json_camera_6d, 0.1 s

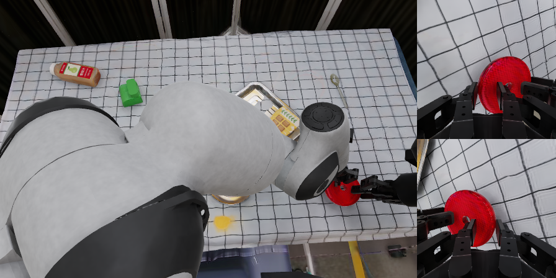R 410 141 708, -40 22 89, 86 44 27, 28. L 327 111 723, 40 46 79, 86 12 -50, 28. Camera 779, 0 -38 -93
{"right": {"position": [0.410, 0.141, 0.708], "rotation": [0.328, -0.872, 0.364, 0.857, 0.437, 0.274], "gripper": 0.028}, "left": {"position": [0.327, 0.111, 0.723], "rotation": [0.320, -0.881, 0.349, 0.860, 0.116, -0.496], "gripper": 0.028}}

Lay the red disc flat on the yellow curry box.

{"right": {"position": [0.372, 0.103, 0.704], "rotation": [0.339, -0.870, 0.357, 0.852, 0.445, 0.276], "gripper": 0.028}, "left": {"position": [0.302, 0.079, 0.714], "rotation": [0.334, -0.871, 0.359, 0.853, 0.118, -0.508], "gripper": 0.028}}
